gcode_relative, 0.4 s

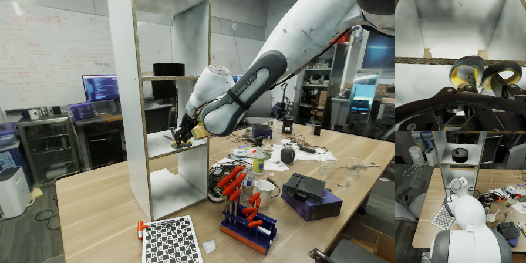R 716 61 361, 59 3 -81, -4 100 0, 22. Camera 82 436 628, 78 -56 -29, -58 -81 0

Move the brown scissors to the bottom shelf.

G91 G1 X-36.1 Y24.7 Z12.4 A-1.5 B4.3 C-6.5 S0.3
